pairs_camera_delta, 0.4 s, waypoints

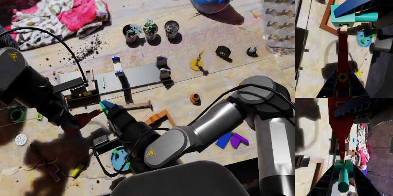R -127 29 771, -62 -43 65, -24 -69 -68, 34. L -223 79 757, 45 53 72, 43 58 -70, 20. Camera 841, 0 -31 -95

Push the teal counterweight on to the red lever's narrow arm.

R: position x=-1 y=+0 z=+0 rotation rx=+0.0 ry=-0.1 rz=+0.0 grip=-34 | L: position x=+10 y=-5 z=+0 rotation rx=-0.1 ry=+0.4 rz=+0.4 grip=-20
